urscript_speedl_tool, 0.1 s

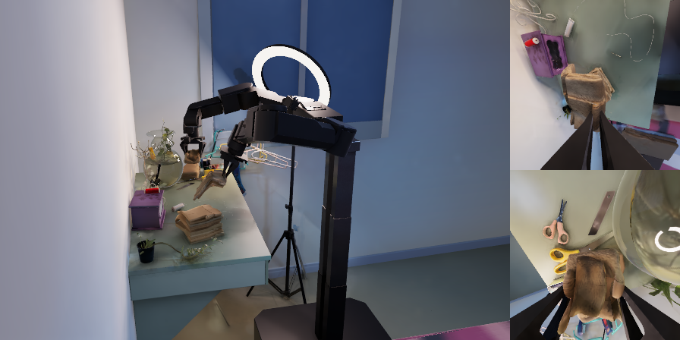R -291 696 2099, 1 99 -15, -99 4 17, 66. L -109 596 1584, -40 91 -2, 91 41 4, 8. Base. Camera 807, 0 34 94, 100 0 0

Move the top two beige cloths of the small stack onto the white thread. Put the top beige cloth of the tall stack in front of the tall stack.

speedl(in_tool([0.065, -0.088, 0.035, -0.06, 0.06, 0.07]), a=5) # right
rq_move(100) # right
speedl(in_tool([0.030, 0.037, -0.007, 0.00, 0.29, 0.70]), a=5) # left
rq_move(255) # left
set_base([0.000, 0.000, 0.00])
